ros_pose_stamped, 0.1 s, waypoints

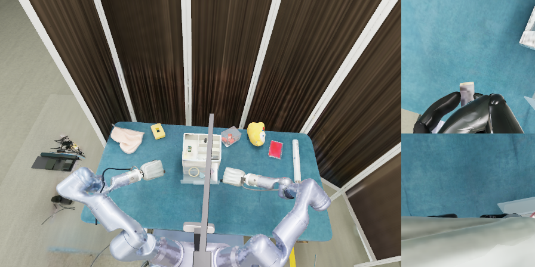R 381 -132 187, 4 -1 -100, 12 99 0, 29, tips -5 97 110, -20 124 137, -23 80 86, -37 79 75, -49 78 59. L 382 260 224, 12 4 -99, 36 -93 1, 13, tips 21 94 105, 44 112 130, 40 80 83, 47 80 63, 64 78 56. Camera -137 0 1352, 57 4 -82, 9 -100 2
right_pose: {position: {x: 0.3812, y: -0.1324, z: 0.1870}, orientation: {x: 0.063, y: 0.998, z: -0.003, w: 0.020}}
right_gripper: {position: 0.0294}
right_thumb: {thumb_x: -0.0051, thumb_y: 0.0974, thumb_z: 0.1100}
right_index: {index_x: -0.0205, index_y: 0.1245, index_z: 0.1367}
right_middle: {middle_x: -0.0228, middle_y: 0.0804, middle_z: 0.0858}
right_ring: {ring_x: -0.0373, ring_y: 0.0786, ring_z: 0.0746}
right_little: {little_x: -0.0487, little_y: 0.0781, little_z: 0.0592}
left_pose: {position: {x: 0.3819, y: 0.2598, z: 0.2243}, orientation: {x: -0.981, y: -0.183, z: -0.062, w: 0.007}}
left_gripper: {position: 0.0135}
left_thumb: {thumb_x: 0.0212, thumb_y: 0.0940, thumb_z: 0.1046}
left_index: {index_x: 0.0442, index_y: 0.1121, index_z: 0.1304}
left_middle: {middle_x: 0.0400, middle_y: 0.0799, middle_z: 0.0827}
left_ring: {ring_x: 0.0474, ring_y: 0.0797, ring_z: 0.0626}
left_little: {little_x: 0.0643, little_y: 0.0781, little_z: 0.0555}

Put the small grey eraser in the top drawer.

right_pose: {position: {x: 0.3714, y: -0.1910, z: 0.1686}, orientation: {x: 0.161, y: 0.987, z: 0.000, w: 0.008}}
right_gripper: {position: 0.0362}
right_thumb: {thumb_x: -0.0050, thumb_y: 0.0975, thumb_z: 0.1098}
right_index: {index_x: -0.0205, index_y: 0.1240, index_z: 0.1366}
right_little: {little_x: -0.0488, little_y: 0.0781, little_z: 0.0593}
left_pose: {position: {x: 0.3836, y: 0.2599, z: 0.2250}, orientation: {x: -0.981, y: -0.184, z: -0.063, w: 0.009}}
left_gripper: {position: 0.0000}
